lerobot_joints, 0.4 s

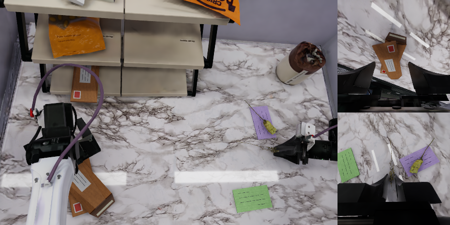R joints -19 113 63 -45 -59 -94, 336 -282 31, 23 82 -52, 95 -30 -4, 18. L joints 7 90 60 -43 -7 -23, 297 358 79, 26 18 -95, 52 -85 -1, 99. Camera 144 210 858, 35 -15 -92, -3 -99 15
{"right_j1.pos": -18.7, "right_j2.pos": 112.6, "right_j3.pos": 62.6, "right_j4.pos": -45.0, "right_j5.pos": -58.6, "right_j6.pos": -93.8, "right_grip.pos": 17, "left_j1.pos": 7.5, "left_j2.pos": 90.4, "left_j3.pos": 60.0, "left_j4.pos": -43.0, "left_j5.pos": -7.5, "left_j6.pos": -23.0, "left_grip.pos": 96}

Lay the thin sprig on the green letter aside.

{"right_j1.pos": -18.9, "right_j2.pos": 114.6, "right_j3.pos": 62.0, "right_j4.pos": -39.7, "right_j5.pos": -59.8, "right_j6.pos": -93.2, "right_grip.pos": 40, "left_j1.pos": 14.2, "left_j2.pos": 93.7, "left_j3.pos": 62.6, "left_j4.pos": -53.6, "left_j5.pos": -2.1, "left_j6.pos": -28.6, "left_grip.pos": 100}
